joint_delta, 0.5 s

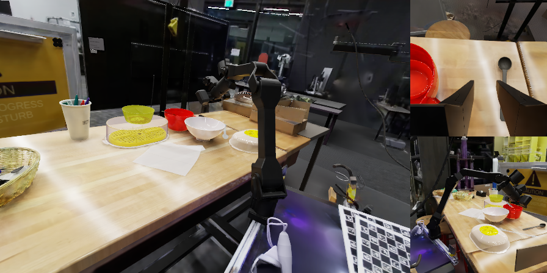R joints -44 116 107 -37 -16 -22, 423 -350 124, 66 -28 -70, -30 -95 9, 25. Camera -37 519 337, 42 -83 -37, -86 -49 13

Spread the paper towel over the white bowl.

R647397497227623418506
